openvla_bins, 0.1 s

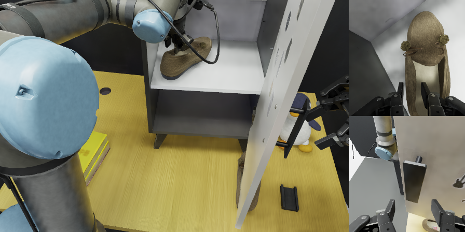R 257 26 536, -71 49 50, -1 -72 70, 64. L -5 -218 913, 1 33 94, 78 58 -22, 33. Camera 926, 1 -69 -72

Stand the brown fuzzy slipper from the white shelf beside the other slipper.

128 128 128 128 128 128 185 128 130 133 128 128 128 98
